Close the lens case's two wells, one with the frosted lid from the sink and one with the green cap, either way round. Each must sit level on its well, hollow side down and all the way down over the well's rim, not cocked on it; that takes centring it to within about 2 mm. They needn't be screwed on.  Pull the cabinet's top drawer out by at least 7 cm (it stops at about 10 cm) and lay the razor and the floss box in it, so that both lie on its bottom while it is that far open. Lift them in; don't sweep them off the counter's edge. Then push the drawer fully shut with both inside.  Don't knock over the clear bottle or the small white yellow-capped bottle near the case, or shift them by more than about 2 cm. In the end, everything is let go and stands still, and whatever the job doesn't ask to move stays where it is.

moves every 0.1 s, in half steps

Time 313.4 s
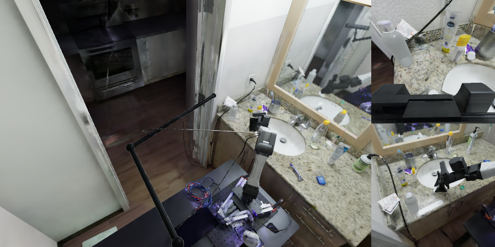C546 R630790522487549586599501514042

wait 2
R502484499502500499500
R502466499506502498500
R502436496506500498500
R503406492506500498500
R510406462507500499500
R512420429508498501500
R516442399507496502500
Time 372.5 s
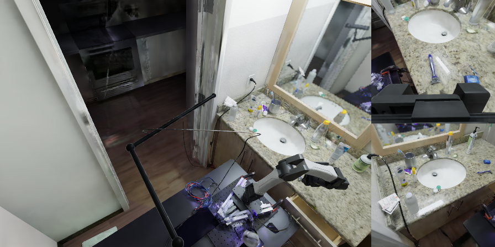C546 R685786403492570571600507504034

R516518518502480496500
R517516517500480497500
R520516523500478494500
R519518525500476494500
R517518525502478496500
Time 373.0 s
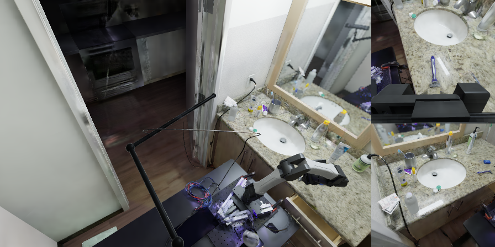C546 R686786406486571569599502517034

R516518515502486499500
R515518511500492500500
R514516507
R515516508
R515516508
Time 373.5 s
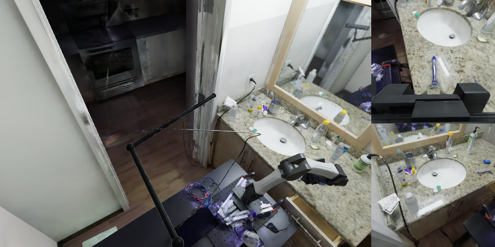C546 R686786407484571568598502521034

R515516508
R514514507
R510510505
R507504502
R506500500
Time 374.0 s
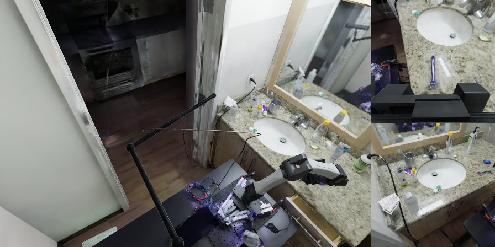C546 R687788407482571568598503522034

R506498500
R504500502
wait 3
R494502527515500503500
R486504551528500505500
R481514564533500508500
